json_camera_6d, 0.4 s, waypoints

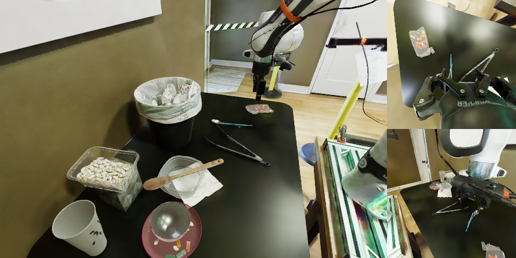R 296 -154 891, 4 79 61, -11 61 -78, 88. Camera 630, -3 -79 -61
{"arm": {"position": [0.296, -0.154, 0.891], "rotation": [0.992, 0.036, -0.117, -0.115, 0.609, -0.785], "gripper": 0.088}}

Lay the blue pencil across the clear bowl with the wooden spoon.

{"arm": {"position": [0.296, -0.143, 0.935], "rotation": [0.996, 0.028, -0.089, -0.087, 0.611, -0.787], "gripper": 0.088}}
